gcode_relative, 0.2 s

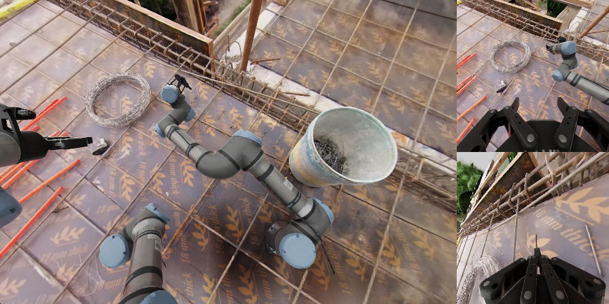R 865 244 57, 66 20 -72, -42 -70 -58, 3. L 376 397 426, 48 -1 -88, -3 -100 0, 87. Camera 178 -109 886, 30 2 -95, -1 -100 -3

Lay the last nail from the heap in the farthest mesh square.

T1 G91 G1 X0.1 Y-1.0 Z0.9 A0.0 B0.2 C-0.1 S0.4
T2 G91 G1 X0.0 Y0.0 Z0.0 A0.0 B0.0 C0.0 S87.6
